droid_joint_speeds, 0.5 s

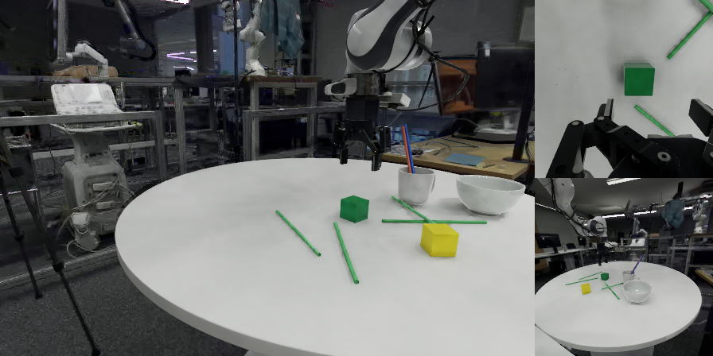R joints 0 26 2 -107 0 132 -93, 633 16 133, -1 0 -100, -100 -8 1, 88. Camera 95 624 319, 81 -52 -26, -54 -84 0

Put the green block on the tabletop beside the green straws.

[-0.01, 0.00, 0.01, 0.00, -0.01, 0.00, 0.01, 0.00]
